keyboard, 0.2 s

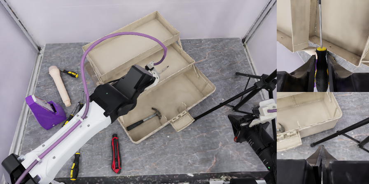R 294 596 211, -25 31 92, 96 0 27, 0. L -80 606 329, -6 69 72, 53 63 -57, 18. Camera 842, -1 89 45, 100 1 0

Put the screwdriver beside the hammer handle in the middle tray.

L> d14 f7 w18 e1 j1 x18
